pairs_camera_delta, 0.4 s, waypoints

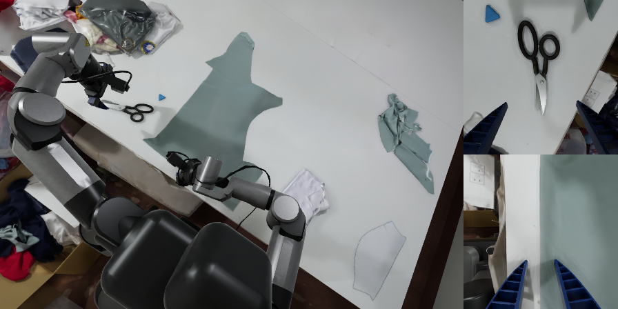R -215 68 994, -50 -4 87, 57 -77 29, 39. L -478 -233 904, -4 26 96, -21 94 -26, 101. Camera 1019, 18 -23 -96

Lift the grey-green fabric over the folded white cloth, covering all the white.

R: position x=+1 y=+3 z=+4 rotation rx=-0.2 ry=+0.3 rz=-0.1 grip=-39 | L: position x=+0 y=+0 z=+0 grip=+1
